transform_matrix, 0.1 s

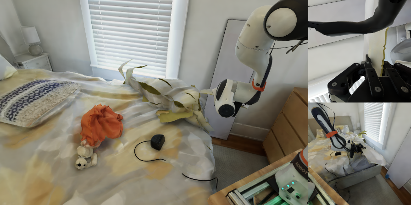R 577 -132 179, 71 -65 -29, -5 36 -93, 18. Camera -68 646 712, 75 -35 -56, -40 -91 4
matrix: -0.706 -0.052 0.707 0.577 -0.673 0.361 -0.646 -0.132 -0.222 -0.931 -0.290 0.179; gripper: 0.018

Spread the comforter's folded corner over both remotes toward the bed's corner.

matrix: -0.702 -0.042 0.711 0.592 -0.673 0.366 -0.643 -0.177 -0.233 -0.930 -0.285 0.153; gripper: 0.000
